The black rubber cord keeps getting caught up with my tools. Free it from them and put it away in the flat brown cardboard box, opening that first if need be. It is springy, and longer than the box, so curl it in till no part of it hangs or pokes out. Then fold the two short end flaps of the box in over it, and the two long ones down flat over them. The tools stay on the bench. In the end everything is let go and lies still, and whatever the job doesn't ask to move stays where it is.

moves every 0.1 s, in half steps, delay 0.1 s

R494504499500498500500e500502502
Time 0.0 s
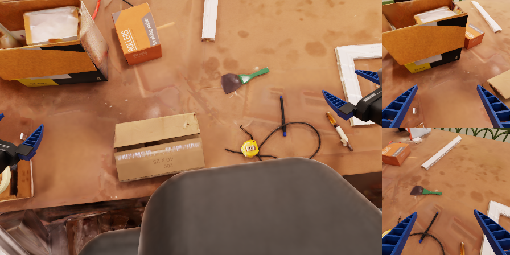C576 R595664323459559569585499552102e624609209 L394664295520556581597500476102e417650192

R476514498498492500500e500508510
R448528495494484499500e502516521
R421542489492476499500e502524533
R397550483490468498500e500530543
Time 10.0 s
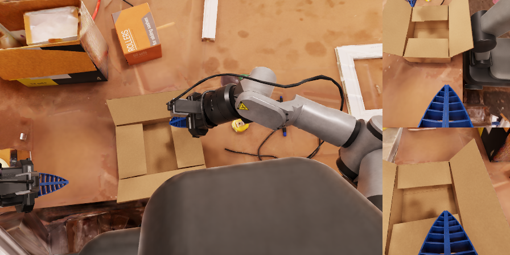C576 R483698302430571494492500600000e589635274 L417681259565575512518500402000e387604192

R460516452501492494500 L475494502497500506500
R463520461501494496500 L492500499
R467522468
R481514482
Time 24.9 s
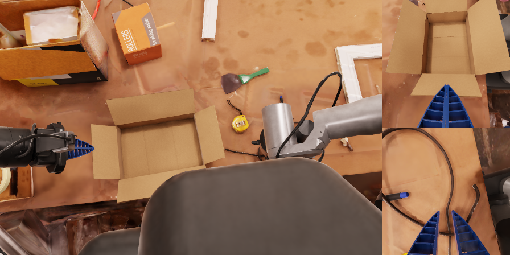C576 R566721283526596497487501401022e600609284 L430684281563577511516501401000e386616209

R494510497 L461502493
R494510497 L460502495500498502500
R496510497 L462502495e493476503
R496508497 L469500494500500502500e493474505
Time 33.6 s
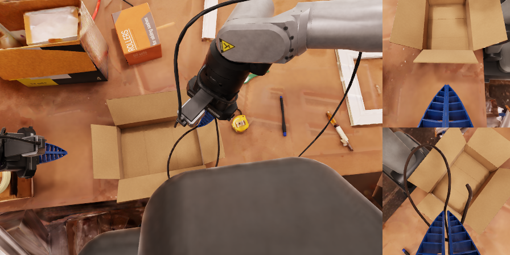C576 R503666295474591467427503568005e576573295 L413685278559580510517500402000e384607210

R461502493497536504496e506508499
R463502493497536506496e508508499
R459500488497536508496
R463500491497536506496
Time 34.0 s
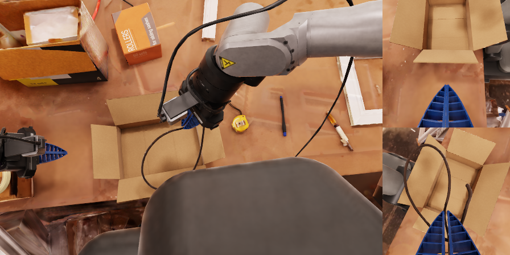C576 R494666293463589474448503585005e577573295 L413685278559580510517500402000e384607210

R465500492497536506497
R467500492499534506496
R469504492499534506496e496496499
R467506490499534506496e491500502
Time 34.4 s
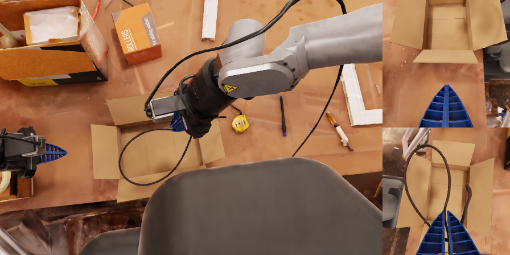C576 R487666292454587484473503596005e575569294 L413685278559580510517500402000e384607210

R466510486497536508496
R470516486497534506496
R476518489499532504497e475502505
R477518490501528504496e494536513
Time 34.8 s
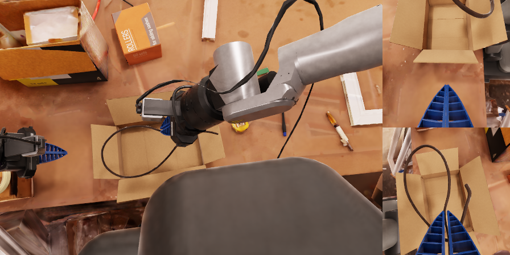C576 R481668291448585497500504600005e571568294 L413685278559580510517500402000e384607210

R484514489499520504497
R486512487497518504497
R487512496499520504497
R487512492497516504497e510562512
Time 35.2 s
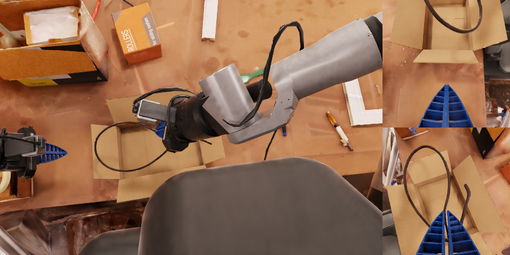C576 R478670291446584507517503598005e571574296 L413685278559580510517500402000e384607210

R489510492498514502497e513562508
R489506492497516504497
R487504492499516504497
R491506494499516504497e502558502
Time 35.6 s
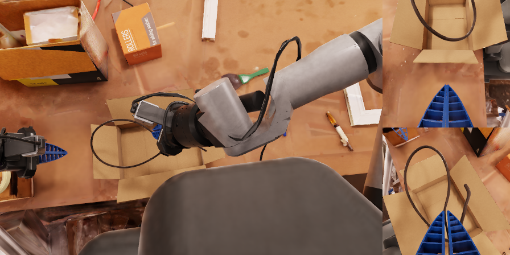C576 R476672291445583513529504596005e571584298 L413685278559580510517500402000e384607210

R489506494499516504497e504568503
R493506493497512504497
R496502491
hold
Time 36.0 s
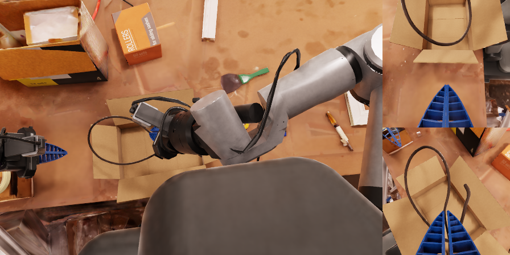C576 R474672290445582518538504593005e571592298 L413685278559580510517500402000e384607210

hold
hold
R498532498500500502497 L509504504
R500560498501500506497 L519510506
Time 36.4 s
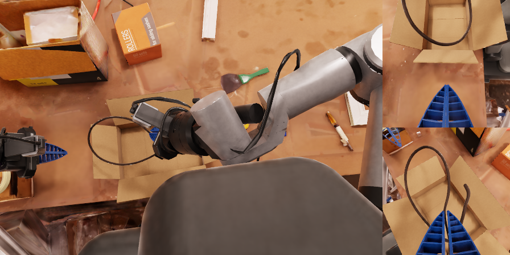C576 R474673291445581519538504593005e572594298 L413685278559580510517500402000e384607211

R505552493e521578488 L518508503
R505554493497502504497e524588478 L516510503
R498562500501504506497 L519514506
R505552495 L516510503
